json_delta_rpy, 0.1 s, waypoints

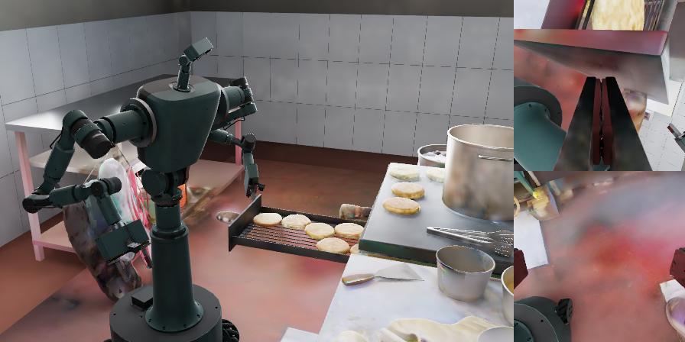R 355 -421 122, 55 0 -84, -3 -100 -1, 86. L 236 337 61, 58 -58 -57, 42 -39 82, 0. Base. Head 20 54. Camera 1460 -1318 950, -55 76 -34, 81 59 0

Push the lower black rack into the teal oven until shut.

{"right": {"position": {"x": 0.8, "y": -0.2, "z": 0.6}, "rotation": {"roll": 0.0, "pitch": -0.1, "yaw": 0.0}}, "left": {"position": {"x": 15.1, "y": 4.8, "z": 0.0}, "rotation": {"roll": 0.3, "pitch": -0.4, "yaw": 0.2}}, "head": {"pan": -0.1, "tilt": 0.0}}
